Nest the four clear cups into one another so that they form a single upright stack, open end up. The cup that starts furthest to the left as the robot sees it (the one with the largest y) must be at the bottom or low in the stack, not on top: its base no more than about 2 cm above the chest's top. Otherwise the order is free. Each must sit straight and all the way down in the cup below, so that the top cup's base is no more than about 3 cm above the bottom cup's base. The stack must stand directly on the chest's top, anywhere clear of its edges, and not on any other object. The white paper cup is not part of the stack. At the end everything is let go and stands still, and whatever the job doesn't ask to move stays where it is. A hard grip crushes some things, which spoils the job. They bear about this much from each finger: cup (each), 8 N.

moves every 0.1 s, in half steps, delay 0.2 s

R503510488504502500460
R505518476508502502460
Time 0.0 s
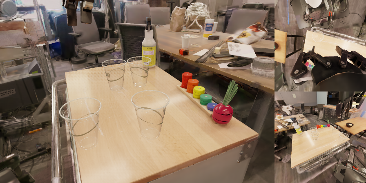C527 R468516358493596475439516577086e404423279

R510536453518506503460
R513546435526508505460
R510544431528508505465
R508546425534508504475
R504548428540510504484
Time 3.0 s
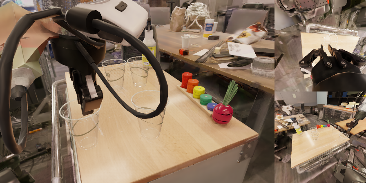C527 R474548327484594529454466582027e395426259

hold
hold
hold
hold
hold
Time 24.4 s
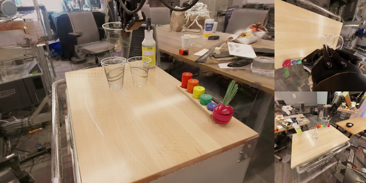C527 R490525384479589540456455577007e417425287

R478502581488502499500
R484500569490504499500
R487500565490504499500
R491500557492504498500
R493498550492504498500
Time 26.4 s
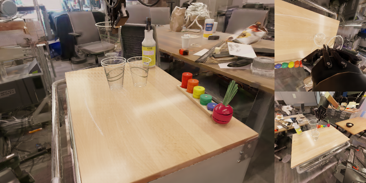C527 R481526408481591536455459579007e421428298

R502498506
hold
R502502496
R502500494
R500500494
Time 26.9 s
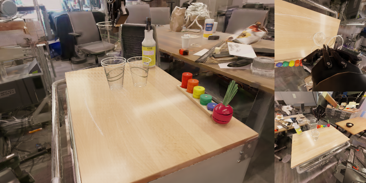C527 R482526409482592534455461581007e421428299

R496498496
R494498496
R496498498
R496498498
hold
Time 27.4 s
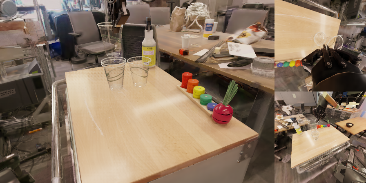C527 R482526409482592534456462581007e421429299

hold
R500512498
R500526496
R500556496504500498500
R502580496
R502578498506500496500
R500576502508500498500
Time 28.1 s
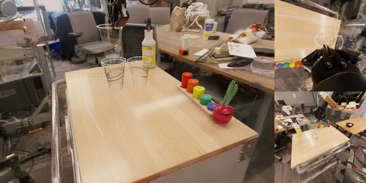C527 R482530408481593533455462581007e422429300

R500564504508500498500
R498554504508500498500
R500548504506502496500
R498540504506502496500
R496534506506500496500
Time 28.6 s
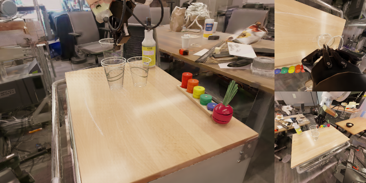C527 R482541408481593533455462581007e425431304

R496526504508500498500
R498524504508500498500
R498526502508502498500
R500528502506502496500
R500528502506502496500
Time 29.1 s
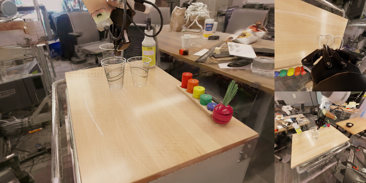C527 R482545408481592533455462581007e426432306

R498522502506500496500
R498516502506500498500
R498510502506500498520
R498508502508502498520
R498508502508502498517
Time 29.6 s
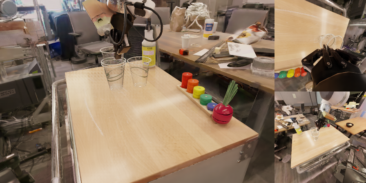C527 R482548408481593533455462581010e426433307

R498508502506502498508
R498508498
R500504496
hold
R502498498
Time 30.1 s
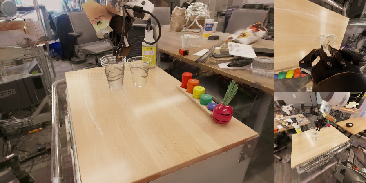C527 R482549409482592535455461580027e426433307

R502496498
R500496500
R498496500
R498496500
R498496500
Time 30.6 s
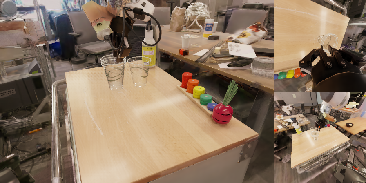C527 R482549408482592535455460580027e426432306

R500496500
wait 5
R498488498
R498474498
R518452497498510500500
R536436496496520500500
R564452495492532500500
